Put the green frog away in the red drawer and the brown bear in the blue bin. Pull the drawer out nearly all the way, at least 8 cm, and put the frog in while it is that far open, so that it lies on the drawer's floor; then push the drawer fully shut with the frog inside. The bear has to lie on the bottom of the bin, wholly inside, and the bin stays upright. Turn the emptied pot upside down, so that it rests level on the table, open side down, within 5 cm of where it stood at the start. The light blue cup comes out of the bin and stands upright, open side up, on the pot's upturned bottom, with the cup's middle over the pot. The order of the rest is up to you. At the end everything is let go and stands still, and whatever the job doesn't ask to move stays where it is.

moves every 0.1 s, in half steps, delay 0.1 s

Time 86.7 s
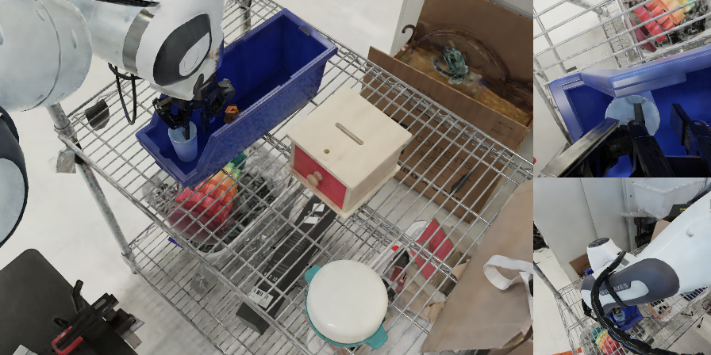C559 R468711402491600495590510542028e429590308

R497498495
R497494495
R497492495500498500472
R499492498500498502472
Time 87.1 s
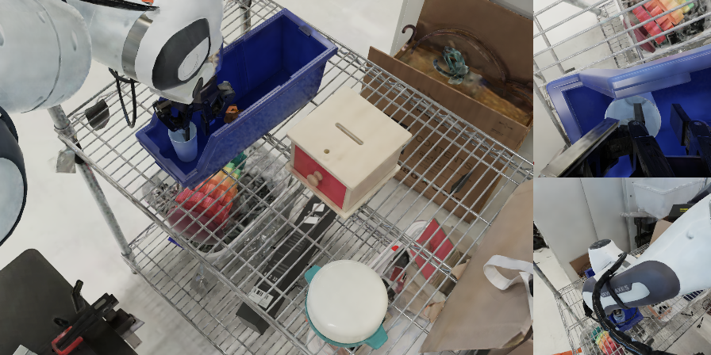C559 R468712402491600496590509542026e429590308

R499494498500498502475
R500498498500498502485
R500500498498500501494
hold
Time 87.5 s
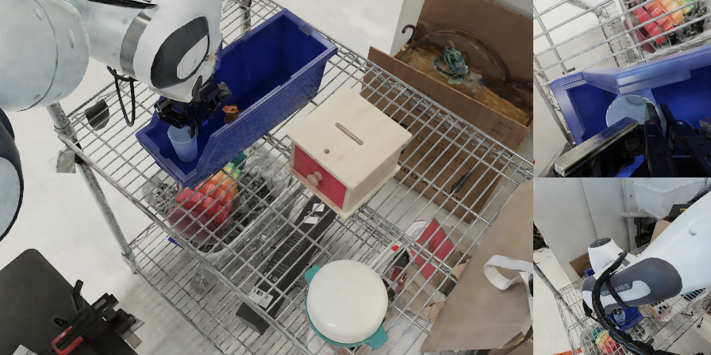C559 R468711402491600496590509543004e429589308

hold
hold
hold
hold
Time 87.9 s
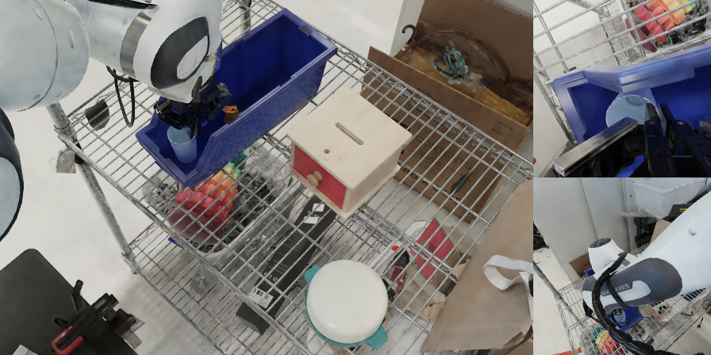C559 R468711401491599496590510543004e429589308

R503500503
R503500503
R505472503
R505446503
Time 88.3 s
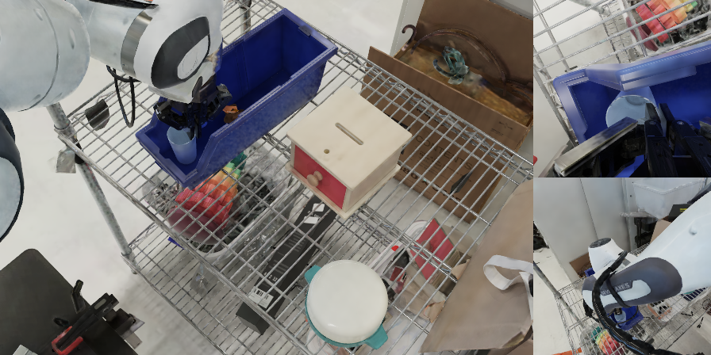C559 R468711401491599495590511543004e429588308

R506402500
R505368495
R505344489
R506336483
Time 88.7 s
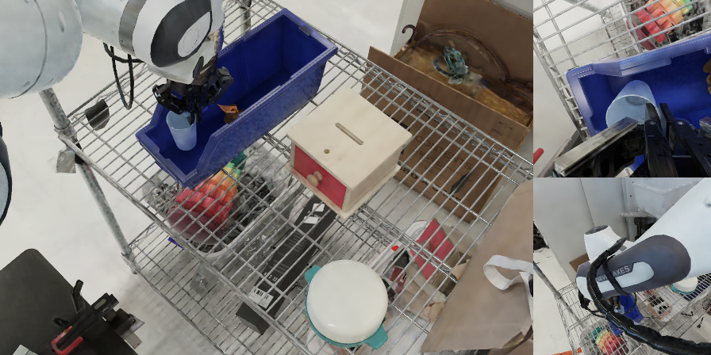C559 R469699402490599496590511543004e429583305

R514346460
R522358438
R530402415
R534440397
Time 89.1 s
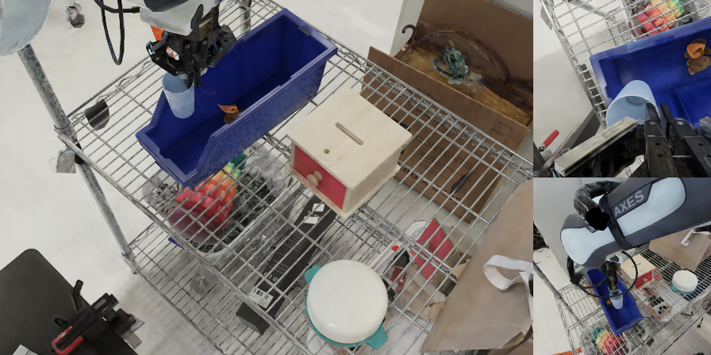C559 R471674400489599497590511542004e427572299

R537470388497496495496
R526492407497496495496
R528498412500496494496
R534502414500496492496
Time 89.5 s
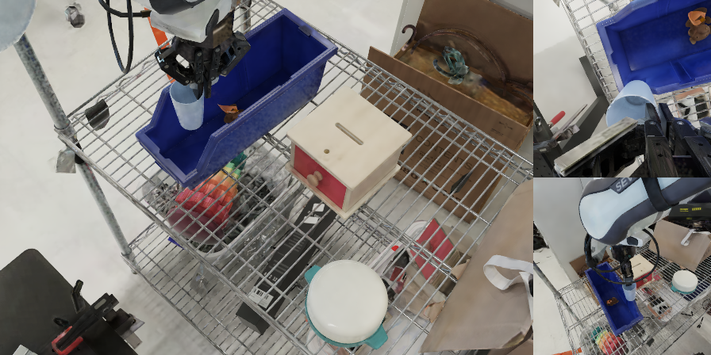C559 R476668387488599496590513541004e427563291

R542502408500496492496
R536500423500496492496
R541500422502496492496
R544502423502496492496
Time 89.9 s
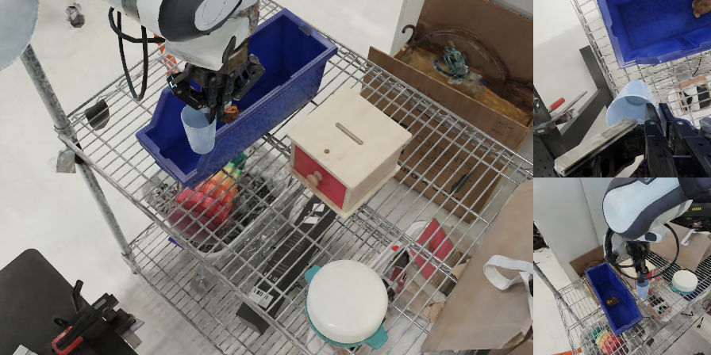C559 R482667377487599495590514541004e428559286

R551504414502496492496
R542504430502496492496
R549506430502496492496
R553506431502496490496
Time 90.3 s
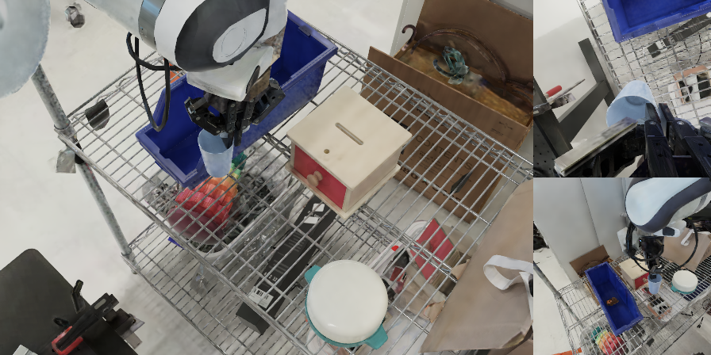C559 R488668367487599495590514541004e429556281

R560510425501496490496
R549508438501496490496
R553510439500496492496
R558512441500494492496
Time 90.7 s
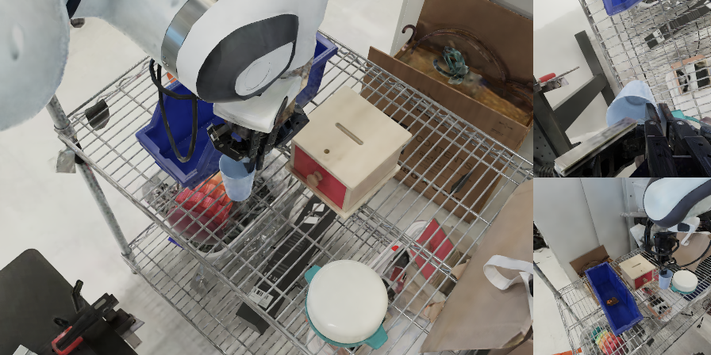C559 R496669357487599496590513541004e430554278

R568516435500494492496
R557514446500496492496
R563518448500496492496
R568522451500496492496
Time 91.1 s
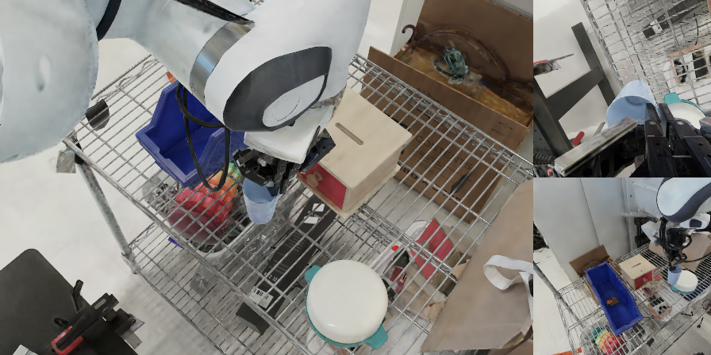C559 R504670349487599496590513541004e433554276

R577526449500496492496
R566526461500496492496
R571534462500496492496
R578538468500496492496
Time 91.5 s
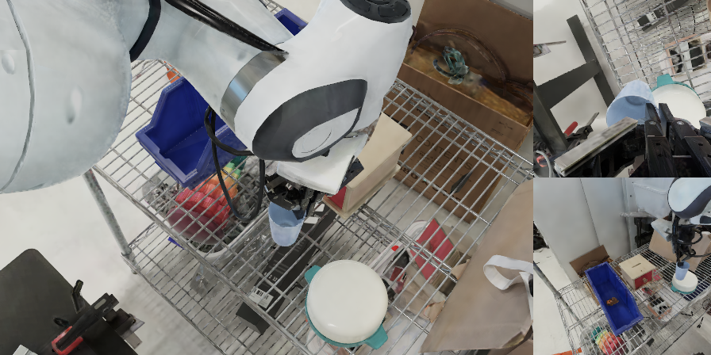C559 R512672341488599496590513541004e436555275

R589542467500496494496
R576534478500496494496
R581540481500496494496
R577542489501496494496
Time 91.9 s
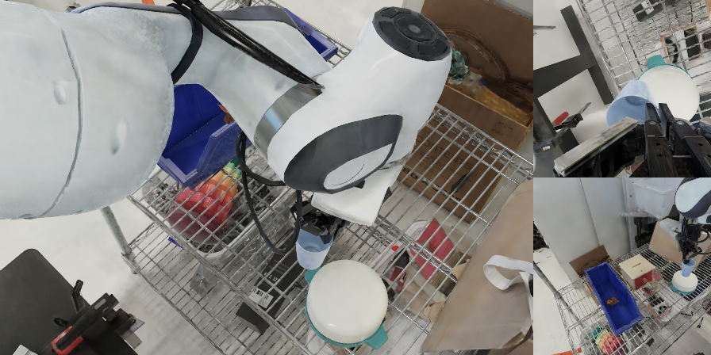C559 R521675334488599495590512541004e440557275

R575546490501496494496
R570544493501498494496
R561538497
R549538502501498494496
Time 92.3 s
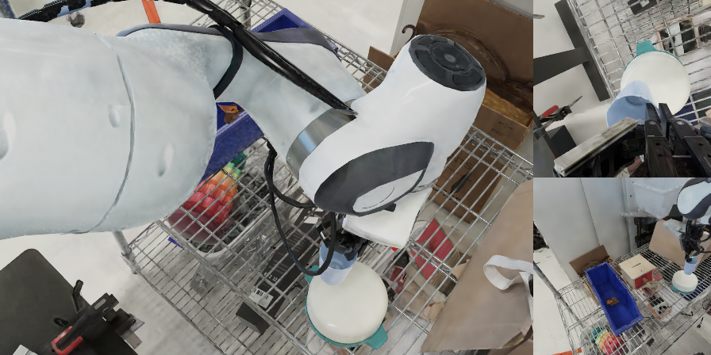C559 R529680331489599496590512542004e444560276

R539536508501498494496
R533536508501496494496
R531534510501496494496
R529532509
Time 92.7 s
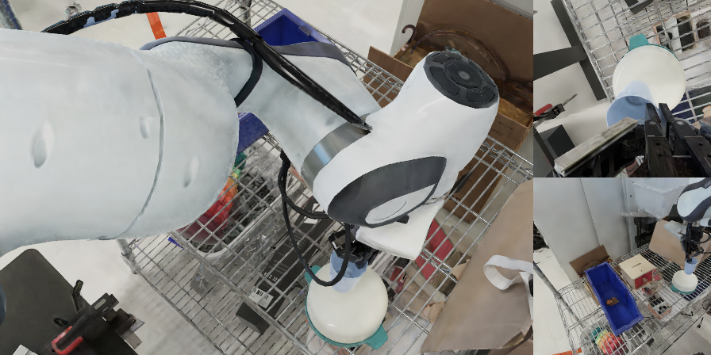C559 R532683330489599496590512542004e446563277

R529532509
R529532507
R527528509
R525524508
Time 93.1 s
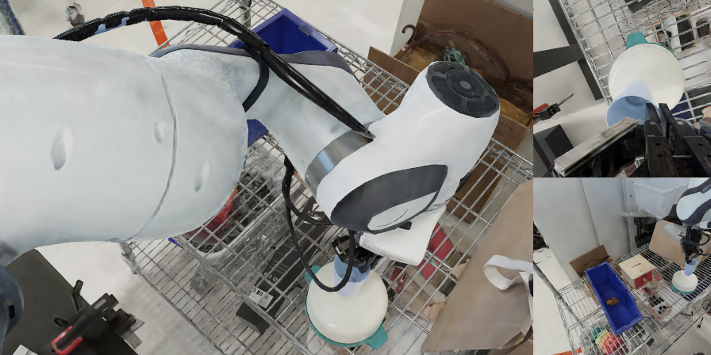C559 R533686329489599495590512542004e448564278

R522518512
R520514511
R519512513
R518512511
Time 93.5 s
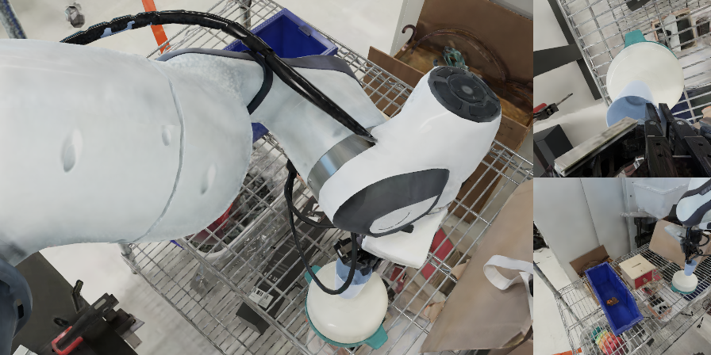C559 R534687329489599495590512542004e448565279

R514512510
R511510507
R505506505
R501502502
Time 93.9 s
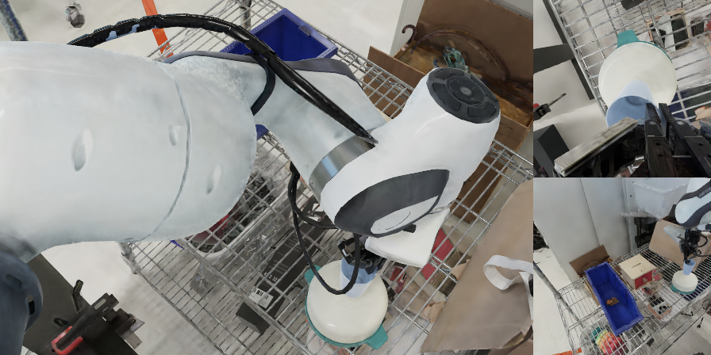C559 R536688330491600496590510543004e449567279

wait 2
R498496500
R496498499
R496498499
R496498499
R496498499
R496498499
R496498499
R497510497
R495520495
R496528493
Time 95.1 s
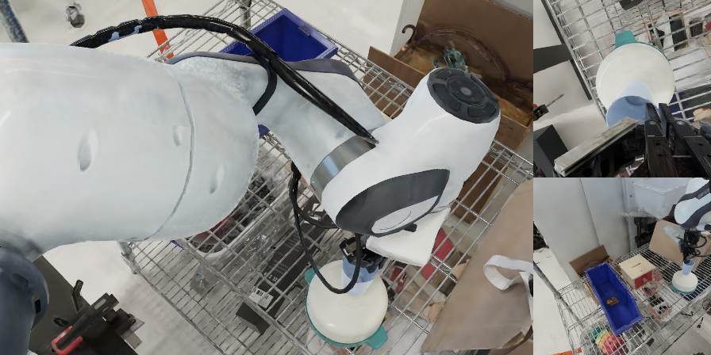C559 R536689331491600496590509543004e450567280

R496528493
R496530493
R495528495
R497528495
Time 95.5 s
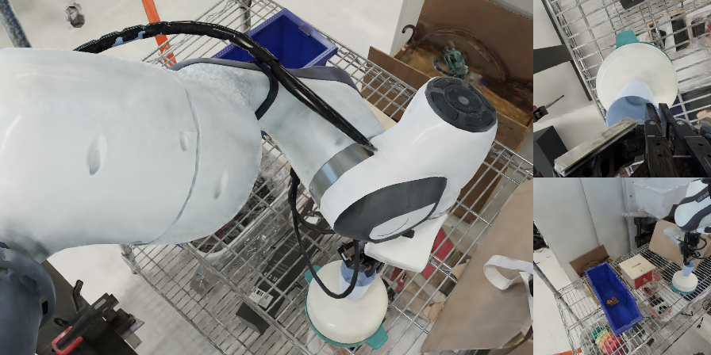C559 R536692330491600496590510543004e450568280

R497528495
R498528493
R498526493
R498520493
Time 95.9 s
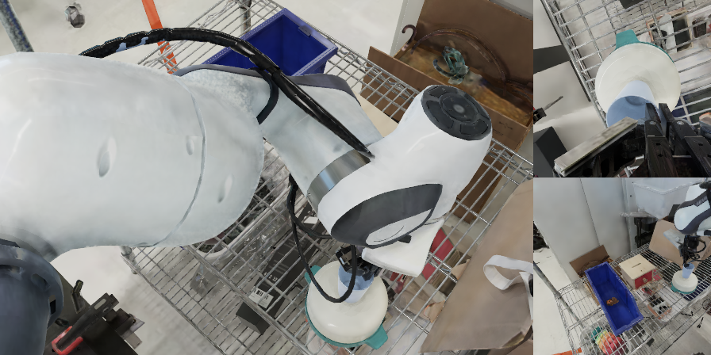C559 R535694330491600496590510543004e451569281

R497514495
R497510497
R499508498
R499508498
R499508498
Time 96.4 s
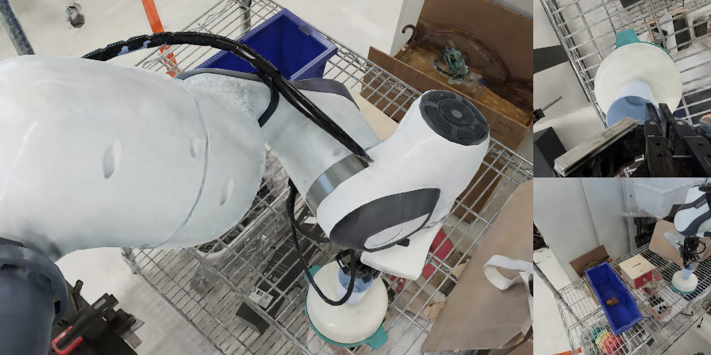C559 R535696330491600496590510543004e451569281

R499506498
R499504498
hold
hold
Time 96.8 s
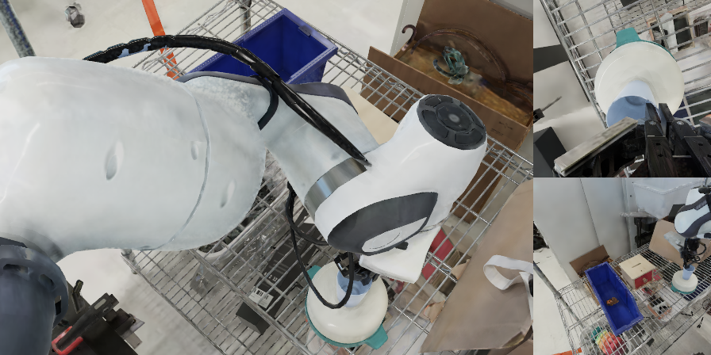C559 R535697329491600496590510543004e451569281

R500498502500500500524
R500498502500500500524
R500498502500500500521
R500498500498500500513
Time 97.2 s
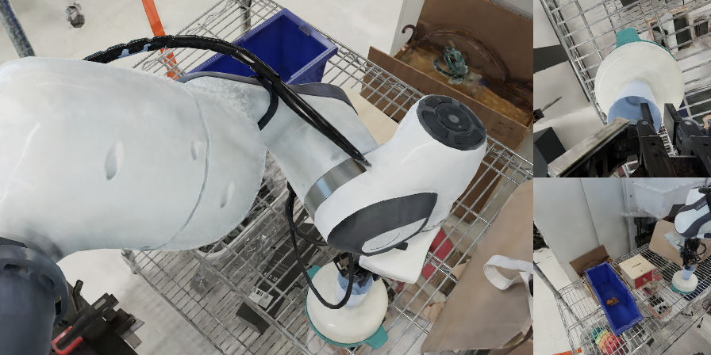C559 R535697329491600496590510543020e451569281

hold
hold
hold
hold
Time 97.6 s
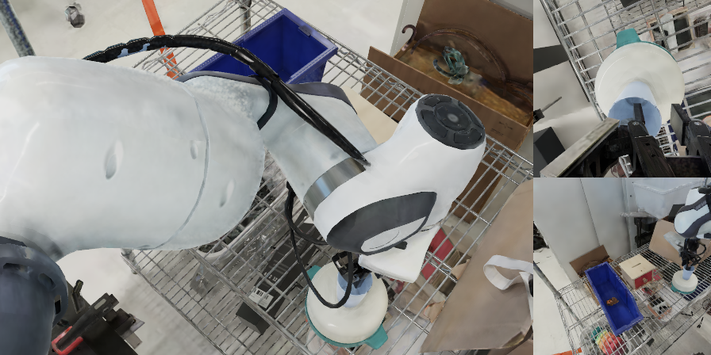C559 R535697329491600496590510543028e451569281

hold
hold
hold
hold
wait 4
